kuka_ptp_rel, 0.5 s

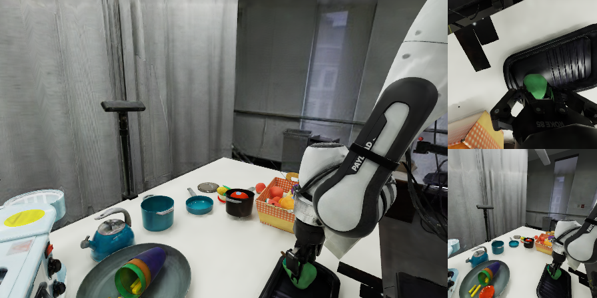R joints -7 14 -3 -153 5 168 3, 408 -80 35, 0 0 -100, 29 96 0, 50. Camera 329 422 488, 54 -80 -27, -82 -57 5

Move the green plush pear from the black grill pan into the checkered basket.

PTP_REL {A1 -2.35, A2 -8.56, A3 -3.13, A4 7.31, A5 -2.36, A6 -15.76, A7 -0.05}
GRIP(9.5)
